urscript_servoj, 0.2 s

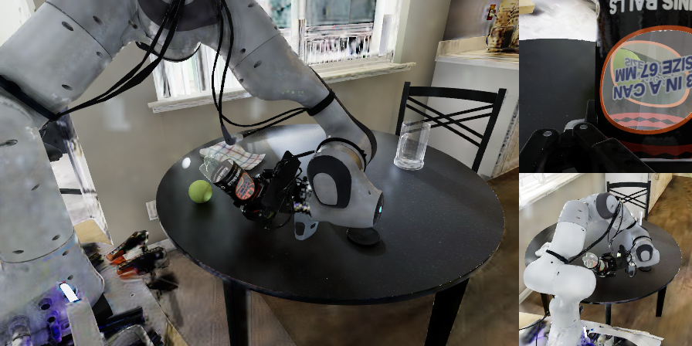R joints -2 51 -32 -105 61 66 -19, 429 -27 82, -22 96 -19, 82 29 49, 73. Camera 10 -572 490, 59 67 -46, 74 -67 -4
servoj([-0.0426, 0.8975, -0.5527, -1.8391, 1.0579, 1.1455, -0.3364])
rq_move(43)

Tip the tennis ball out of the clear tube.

servoj([-0.0581, 0.9023, -0.5460, -1.8244, 1.0399, 1.1240, -0.3219])
rq_move(161)
